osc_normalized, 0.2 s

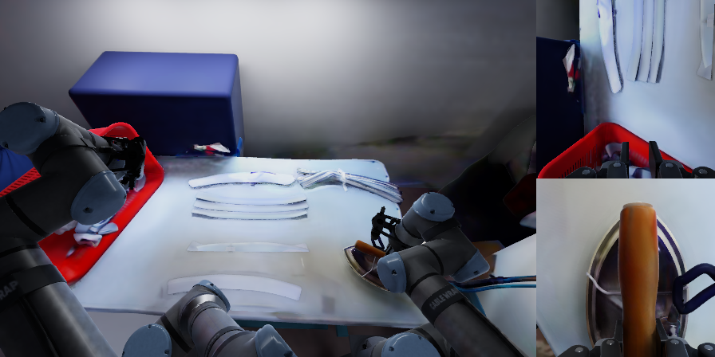R 287 -355 136, 0 0 -100, 89 -46 0, 28. L 374 382 438, 47 0 -88, -88 0 -47, 20. Camera -47 31 953, 62 1 -78, 3 -100 1

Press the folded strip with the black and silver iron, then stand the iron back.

[0.206, 0.391, -0.004, -0.001, 0.001, 0.212, 1.00, 0.000, 0.000, 0.000, 0.000, 0.000, 0.000, 0.55]
